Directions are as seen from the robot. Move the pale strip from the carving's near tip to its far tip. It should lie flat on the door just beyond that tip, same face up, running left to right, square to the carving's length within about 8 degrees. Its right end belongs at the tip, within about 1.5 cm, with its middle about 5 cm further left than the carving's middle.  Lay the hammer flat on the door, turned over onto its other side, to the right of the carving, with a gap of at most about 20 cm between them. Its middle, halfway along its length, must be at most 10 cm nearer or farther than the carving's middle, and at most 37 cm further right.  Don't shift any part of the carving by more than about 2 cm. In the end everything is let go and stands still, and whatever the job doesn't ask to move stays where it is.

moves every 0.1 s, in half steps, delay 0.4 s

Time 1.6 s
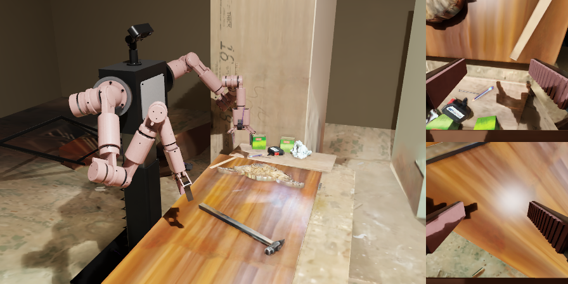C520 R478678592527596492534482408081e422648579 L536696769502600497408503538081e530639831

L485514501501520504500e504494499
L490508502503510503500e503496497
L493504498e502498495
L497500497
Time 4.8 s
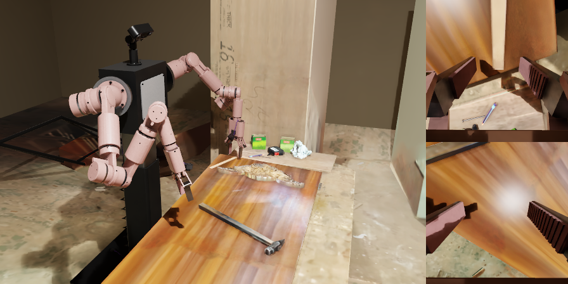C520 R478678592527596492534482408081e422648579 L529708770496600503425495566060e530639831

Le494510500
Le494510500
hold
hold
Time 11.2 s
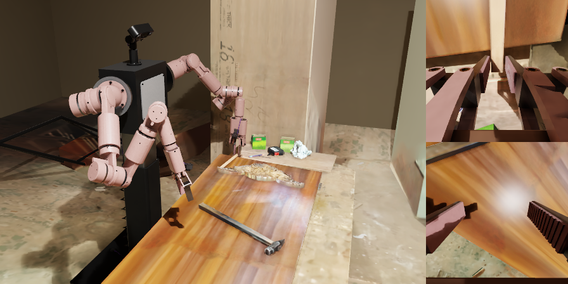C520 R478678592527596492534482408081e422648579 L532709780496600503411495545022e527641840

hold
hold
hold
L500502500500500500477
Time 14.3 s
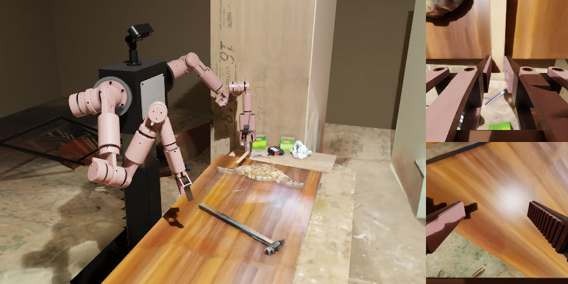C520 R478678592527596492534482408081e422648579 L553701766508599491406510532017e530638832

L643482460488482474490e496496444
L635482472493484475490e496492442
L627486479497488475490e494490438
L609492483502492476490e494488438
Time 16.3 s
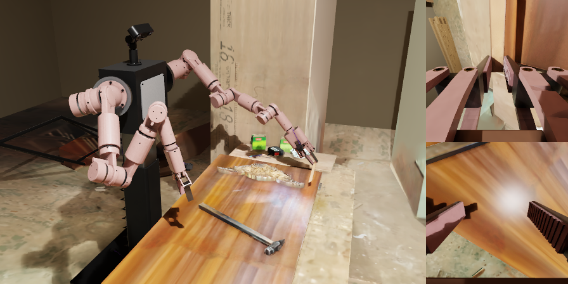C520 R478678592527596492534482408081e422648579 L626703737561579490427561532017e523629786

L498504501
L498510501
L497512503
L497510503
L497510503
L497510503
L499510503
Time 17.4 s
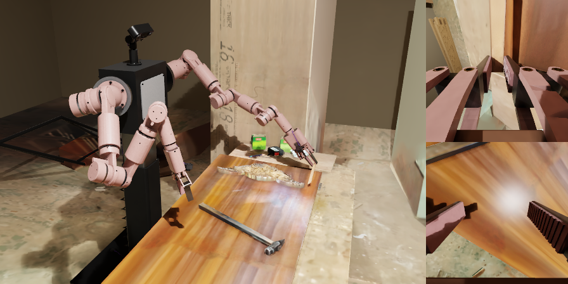C520 R478678592527596492534482408081e422648579 L626706738561578489428561532017e522630786

L496506501
L496504501
L496504501
L498504501
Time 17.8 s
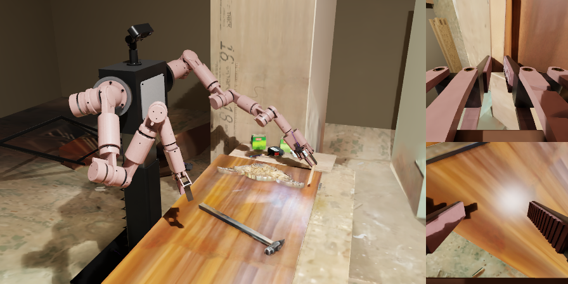C520 R478678592527596492534482408081e422648579 L625706737562578489428561533017e522631787

L498506501
L496504501
L496504501
L496506501
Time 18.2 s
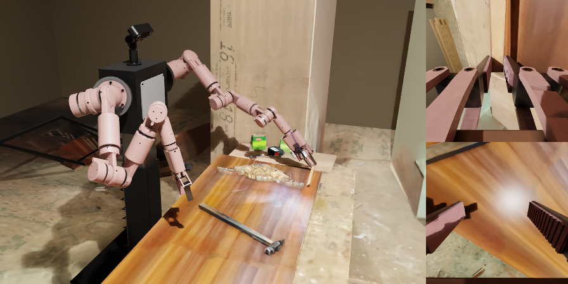C520 R478678592527596492534482408081e422648579 L625707738562578489428561533017e521632787

L496504501
L498504501
hold
hold
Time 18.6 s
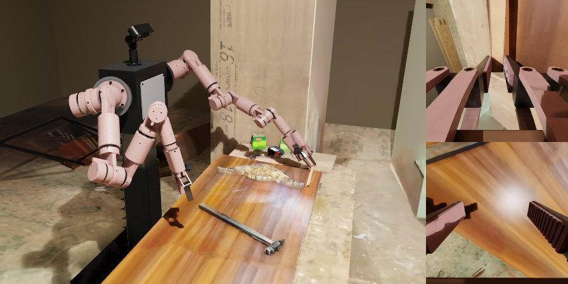C520 R478678592527596492534482408081e422648579 L624708738562578489428561533017e521633787

hold
hold
L500500500500500500514
L500500500500500500512
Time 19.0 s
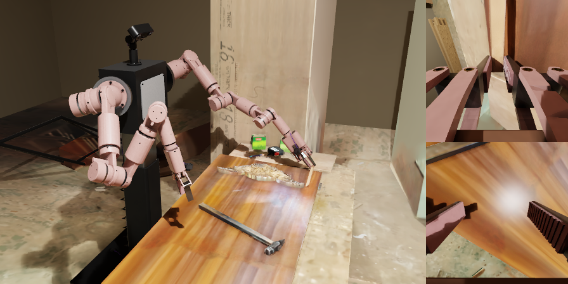C520 R478678592527596492534482408081e422648579 L624708738561578489428561533017e521634787

L500500500500500500510
hold
hold
hold
hold
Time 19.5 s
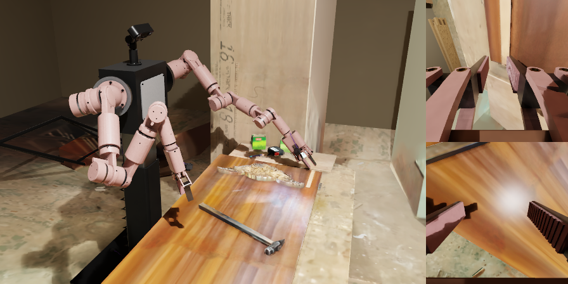C520 R478678592527596492534482408081e422648579 L624708738561578489428561533027e520634788

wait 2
L494490502
L488478502
L489476500
L490478502
L492476501
L494474500
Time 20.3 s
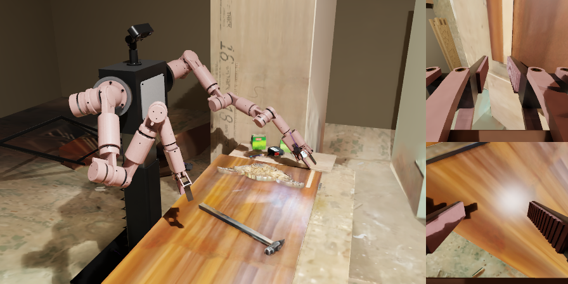C520 R478678592527596492534482408081e422648579 L623705738562578489428561533027e520636788

L494476500
L492474501
L496486500
hold
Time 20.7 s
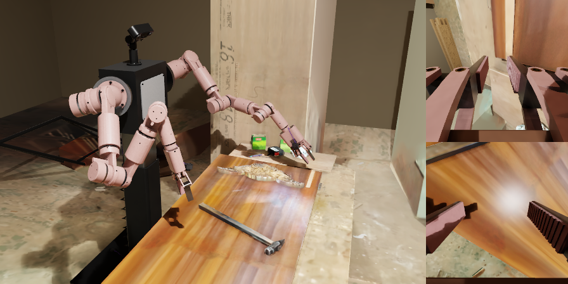C520 R478678592527596492534482408081e422648579 L621699738562578489428562533027e518639789

hold
hold
hold
R509500501502504499500e503500503
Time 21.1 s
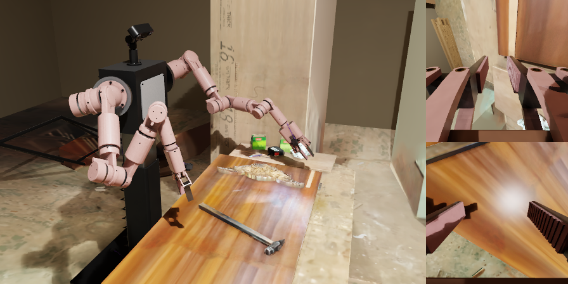C520 R478678592527596492534482408081e423648579 L620697739562578489428561533027e518639789

R537500501509516495500e510502509
R570500500517532487500e518506519
R597506496522544484500e526508529
R615514489524554485500e535506536
R626524477523560487500e543502542
R624538472517562487500e545500547
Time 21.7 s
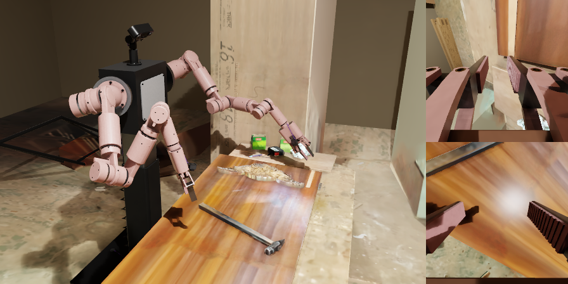C520 R486678592532595494520487403081e425649581 L620697739562578489428561533027e518639789

R619548469511562490500e545498552
R606558465504558492500e548494555
R595560469497550492500e546490556
R580558473491542493500e541488553
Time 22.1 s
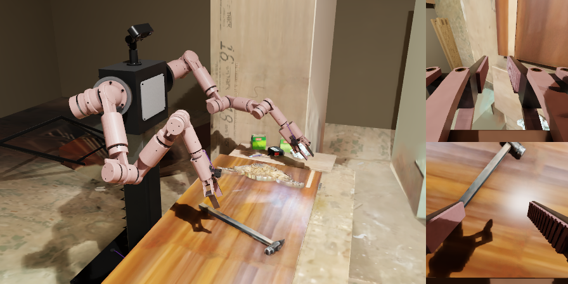C520 R513683586540591492473503404081e433650590 L620697739562578489428561533027e518639789

R568548483485532493500e538486552
R557536492483520494500e534484545
R547526495485514495500e526486537
R533516498488508496500e521488528
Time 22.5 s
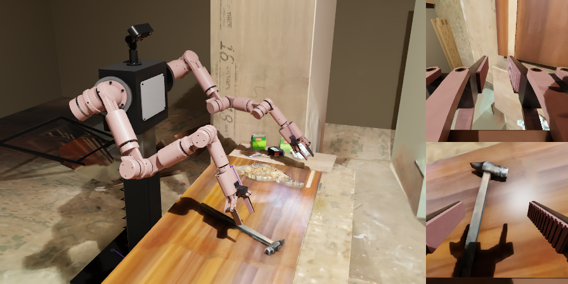C520 R534696578539588474438505422081e442648601 L620697739562578489428561533027e518639789

R520508501492502496500e510494516
R507502502e502498506
hold
hold
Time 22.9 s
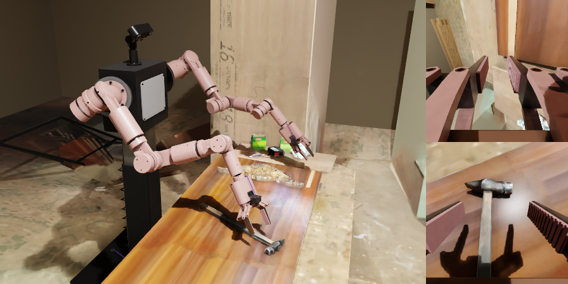C520 R544702576539583459429499430081e447646609 L620697739562578489428561533027e518639789

hold
hold
R503506503500502500474 L500500500480476503532
R504512505500500500474 L500500500464454507532
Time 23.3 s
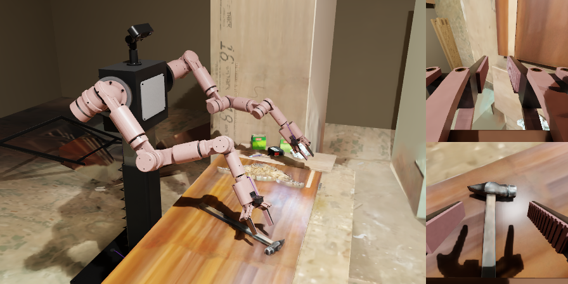C520 R545702576540582458429499430081e448645610 L620697739562578489428561533027e517639789

R505512507500500500481 L500500500464454507522
R506512504 L497500499466458506506
R506512504 L499500498470464507500
R504510505 L499500498474468505500
R504508505 L500498500476470505500
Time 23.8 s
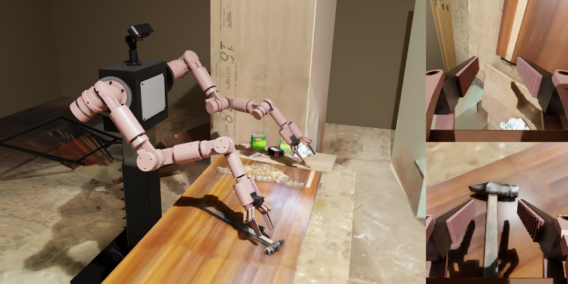C520 R546704577540582458428499430055e449645611 L619698739561578490421561500058e516640787

R503504503 L500500500484480504500
R501506502 L499498498484480504500
R500508500 L499500498480474503500
R500508500 L500500500480474503500
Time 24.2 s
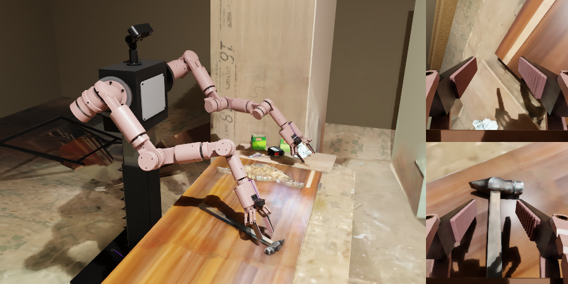C520 R547706578540582458428499430055e449645612 L619698739561578489423555466058e514639785

R500506500 L500500500482478504500
R500504500 L500500500484480504500
R500506500 L500498500486482503500
R500504500 L499500498490488502500
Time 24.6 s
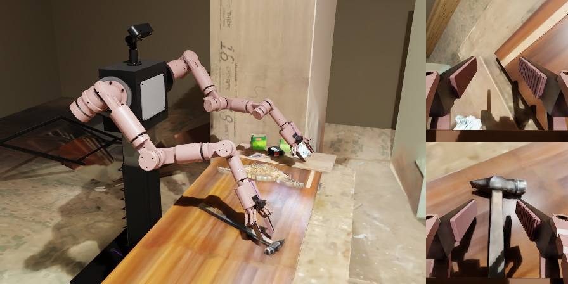C520 R548707578540582458428499430055e450645613 L619698739561578489431546444058e513639784

R500504500 L502500499490486502500
R500504500 L500500500488484502500
R500506500 L500500500486484503500
R500506500 L500502500486482503500
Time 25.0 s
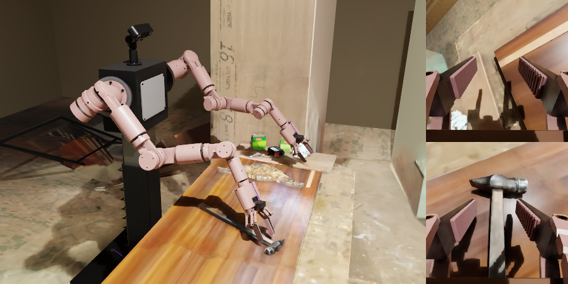C520 R548708578540582458428499430055e450645613 L620697739561578489437539433058e513639783

R500504500 L500500500488484502500
R500504500 L499498498488484502500
R500504500 L500498500486482503500
R500504500 L500500500486484503500
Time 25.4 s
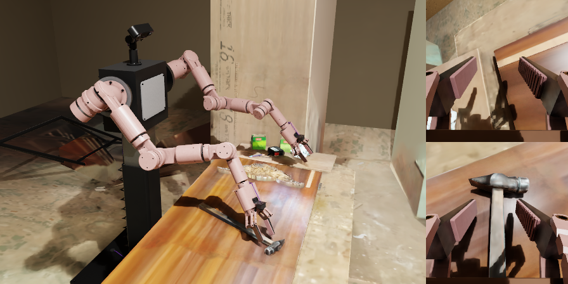C520 R548709578540582458428499430055e450645613 L620698739561578489446530421058e512638782

R500504500 L500500500490486502500
L500500500496494500500
hold
hold
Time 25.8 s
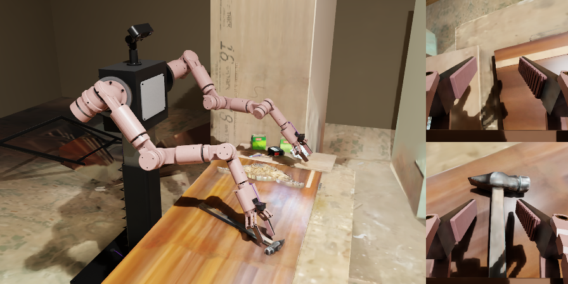C520 R548710578540582458428499430055e450645613 L620698739561579488456521413058e512638781

hold
hold
R500502500500500500460
R500500500500500500460
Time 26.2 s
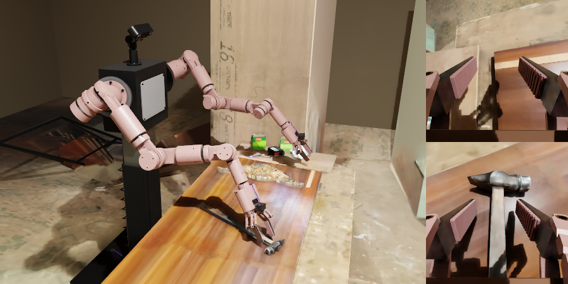C520 R548710578540582458428499430055e450645613 L620697738562578488459519411058e512638781

R500500500500500500460
R500500500500500500475
R500500500500500500482
R500500500500500500482
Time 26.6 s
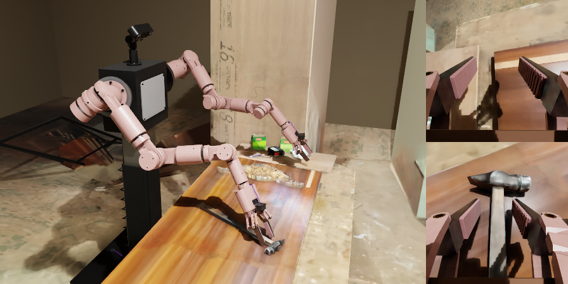C520 R548710578540582458428499430026e450645613 L620697738562578488459519411058e511638781

R500500500500500500482
hold
hold
hold
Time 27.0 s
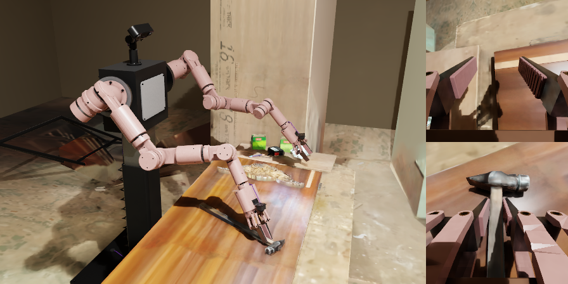C520 R548710578539582458428499431019e450645613 L620697738562578488459519411058e511638781

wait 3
R500488500
R500476500
R500472500
R502472499
R504470499
R502472499
R502486499
hold
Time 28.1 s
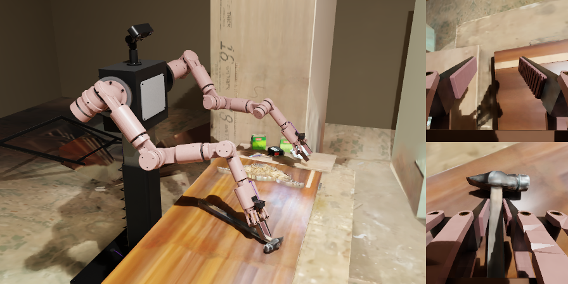C520 R547706579539582459428499431019e450644613 L620697738562578488459519411058e511638781

hold
hold
hold
R509494507503498497490e499500498
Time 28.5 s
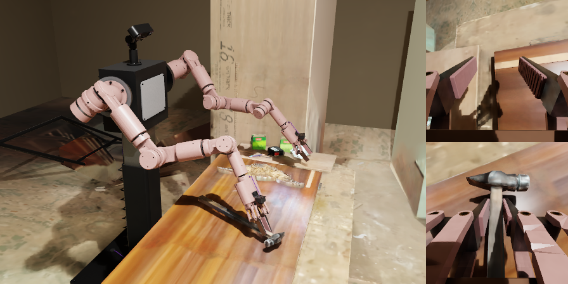C520 R547703579539582458428499430019e450644612 L620697738562578488459519411058e511638781

R532486524507498485490e496502495
R563474549514500469490e492504490
R583460576525498459490e491506488
R594442606535496451490e488508485
R591426631545496447490e486508484
R577412651555494448490e482510481
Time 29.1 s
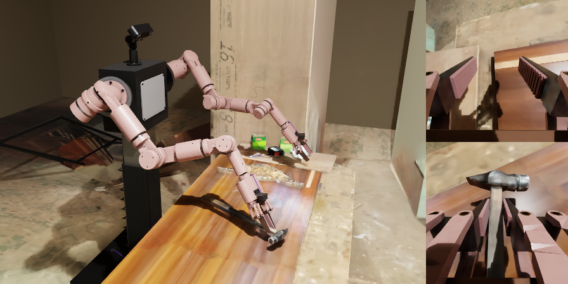C520 R555700584549579463429512431019e449644611 L620697738562578488459519411058e511638781

R556398665567492450490e482510479
R534386669573490454490e479510478
R508386661578488463490e481508477
R488388647579488471490e482508479
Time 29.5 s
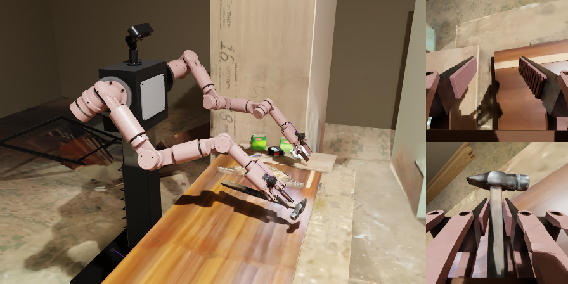C520 R575683612579560490446561442019e447646608 L620697738562578488459519411058e511638781

R470402622574488481490e482506481
R464408600569486485490e483506483
R465426573559488491490e486504486
R470448547544492497490e490502489
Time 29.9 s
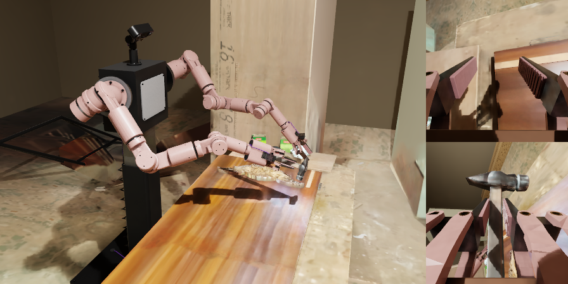C520 R579658648592530524472595488019e443648603 L620697738562578488459519411058e511638781

R483474523523496500490e495502493
R495492508509500501490e499500498
hold
hold
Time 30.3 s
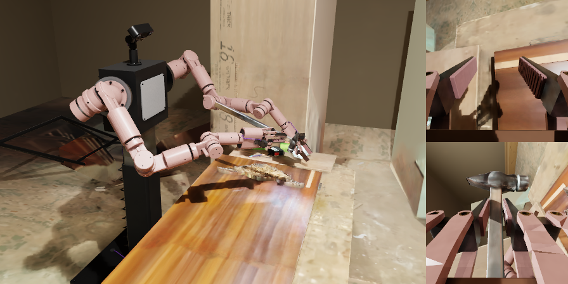C520 R571641666591508540479593530019e440648600 L620697738562578488459519411058e511638781

hold
hold
L498496494494498502500e500498500
L494484479484492504500e500502500
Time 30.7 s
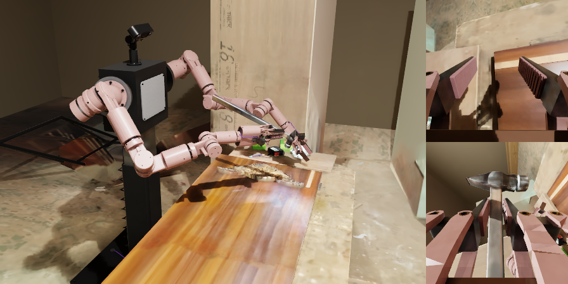C520 R571640666591507540479592532019e440648600 L620697738562578488459519411058e511638781

L487470460470484505500e496506500
L479456442456480508500e491510499
L469440422445478512500e490512502
L455424406436478517500e490512502
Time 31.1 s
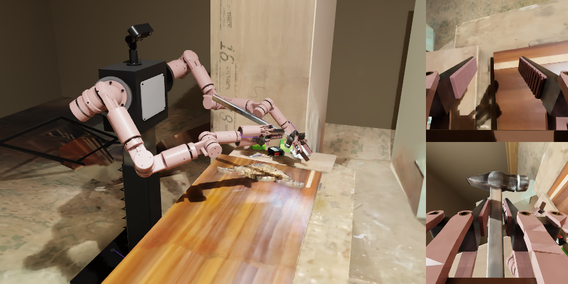C520 R571640666591507540479592532019e440648600 L619696737561578486461513409058e511638781

L440410394432480523500e489512500
L425396389431484527500e489512500
L409388391433490531500e487514500
L396378398433496533500e485516501
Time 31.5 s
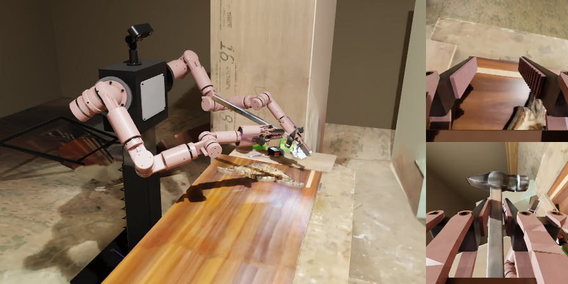C520 R571640666591507540479592532019e440648600 L613682720558573464478471407058e509640781

L383378409438504535500e485516501
L379388427447510535500e487512500
L386398446458510530500e487512500
L398414461467512527500e489508500
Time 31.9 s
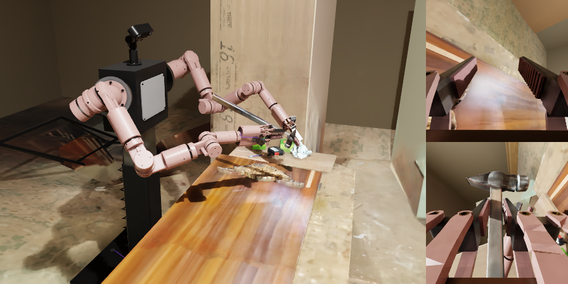C520 R571640666591507540479592532019e440648600 L590655694544555429501421439058e506644781

L423434475475510520500e494506500
L455462487485506512500e494506502
L483488495495502504500e498502501
hold
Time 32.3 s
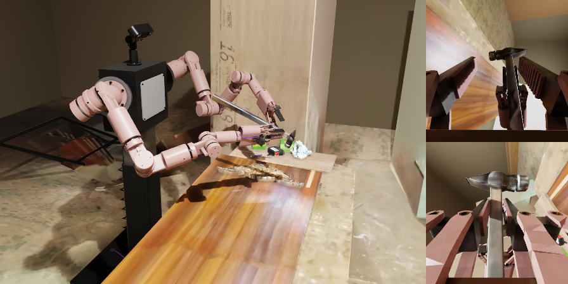C520 R571640666591507540479592532019e440648600 L568635683528540413515408463058e504646781

hold
hold
hold
L503506486e502498499
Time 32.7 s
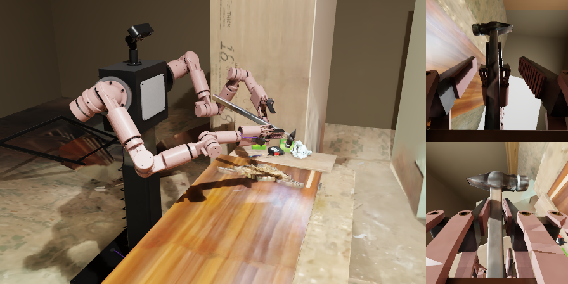C520 R571640666591507540479592532019e440648600 L562631681524536410520407468058e504646781

L509524456e506494498
L513538438e507492495
L510534452e504492494
L504516482e503496497
L501502497
hold
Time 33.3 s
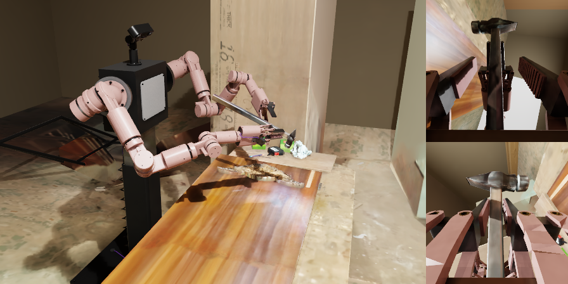C520 R571640666591507540479592532019e440648600 L564636673524536410521407469058e504646781

hold
hold
L500500500500502500460
L500500500500502500460
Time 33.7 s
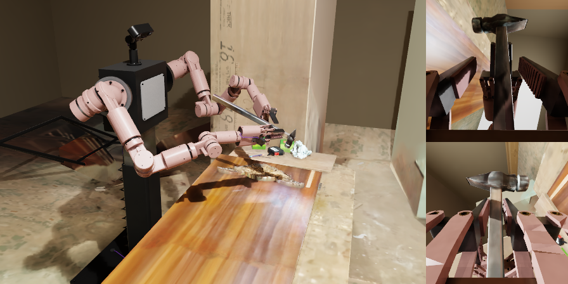C520 R571640666591507540479592532019e440648600 L564638671524536410521408468058e504645781

L500500500499500498460
L500500500500500500470
L500500500502500499481
L500498500500500500481
L500502500500500500481
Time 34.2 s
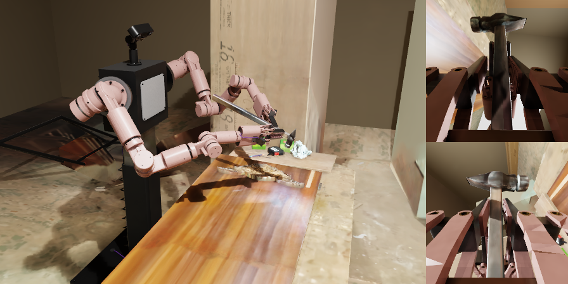C520 R571640666591507540479592532019e440648600 L564637671523535409520407469020e505645781

hold
hold
hold
hold
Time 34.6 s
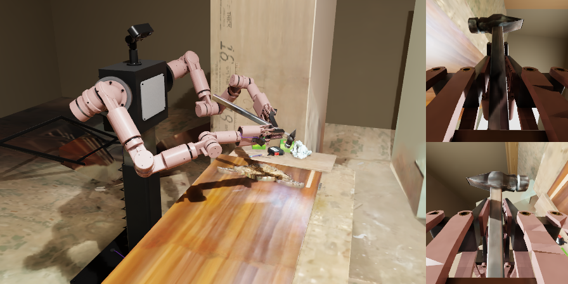C520 R571641666591507540479592533019e440648600 L564637671524536410520407469020e505645781

R500500500500500500532
R500500500500500500532
R500500500500500500527
R500502500500500500510
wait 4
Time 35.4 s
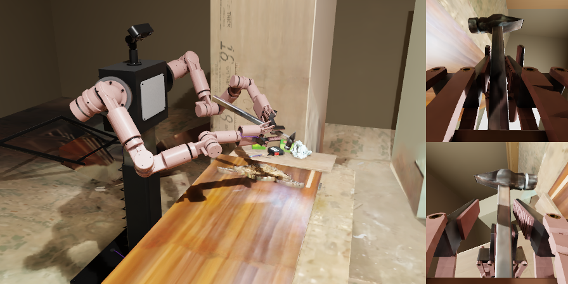C520 R571640666591506540479592533049e440648600 L564639671523537410521408467020e504645781

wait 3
R493502488e493500488
R475504456502502499500e470506466
R455510423504506499500e443512442
R431514406502506499500e420512427
R413514413e407504421
R402514432e403494423
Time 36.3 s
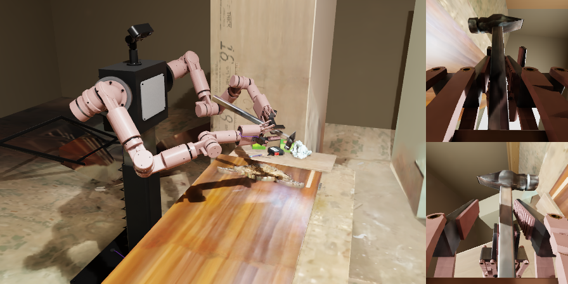C520 R569639663592506540480592534049e435649595 L564639671523537410521408467020e504645781

R403514457496496501500e413484432
R420512478494494500500e432480448
R450510491496496501500e459486470
R480506497e485494488
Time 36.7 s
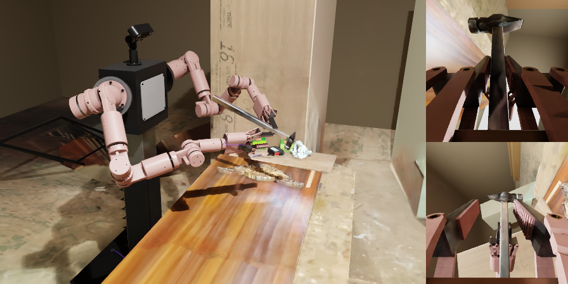C520 R549641644592505538481592535049e418649580 L564639671523537410521408467020e504645781

R496502500
hold
hold
hold
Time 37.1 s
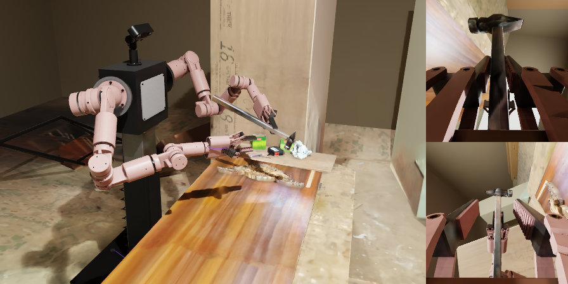C520 R540643643591506540480592533049e409647574 L564639671523537410521408467020e504645781

L496514495504502499490e499500498
L487554483517504494490e497498492
L476602475534506488490e495494487
L463642475548510480490e491492482
L463660486555514471490e490490478
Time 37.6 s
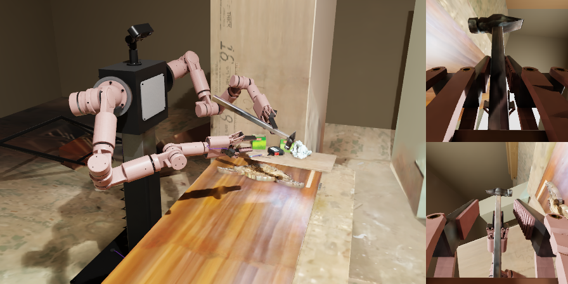C520 R540642643591506540480592533049e409647573 L564642670523540411519409464020e504645780

L469664503563518462490e487488475
L477654519565520457490e485486471
L493630532563522451490e483486472
L506600540560522448490e484486474
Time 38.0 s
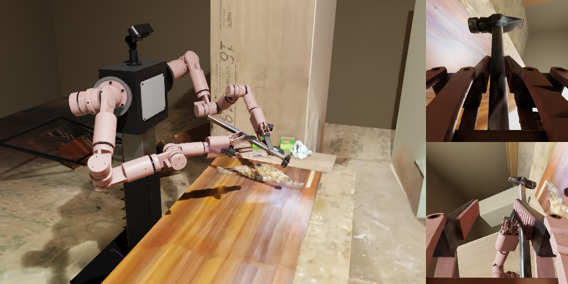C520 R540642643591506540480592533049e409647573 L558673667527566430500427431020e502643776

L516568539553522448490e485486476
L523540532543520454490e486488480
L521520522530516466490e488492485
L513508512520510480490e492494490
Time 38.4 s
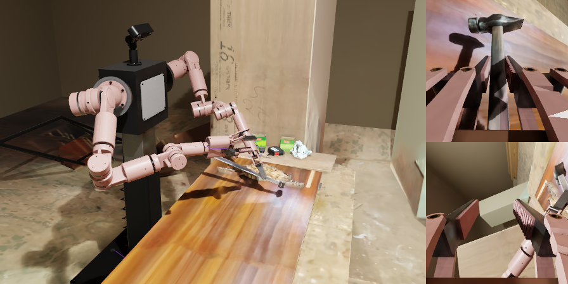C520 R540642643591506540480592533049e409647573 L558699675546579460467473410020e499640771

L503502503508504493490e495494493
hold
hold
hold
